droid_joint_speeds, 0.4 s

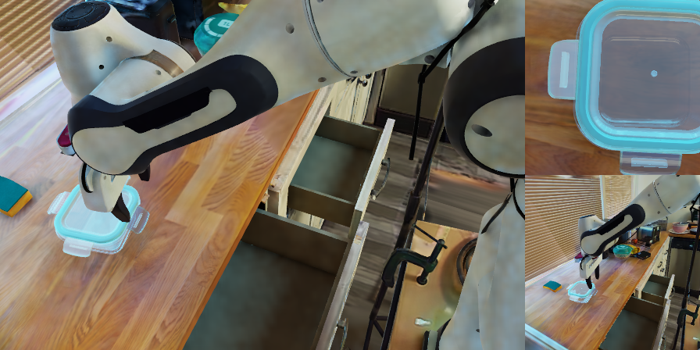R joints 5 5 -9 -117 -1 125 33, 574 -33 306, 1 0 -100, 16 -99 0, 85. Camera 207 363 928, 22 -62 -75, -94 -34 0

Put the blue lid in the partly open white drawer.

[0.04, 0.00, -0.03, 0.00, 0.00, 0.00, 0.00, 0.00]
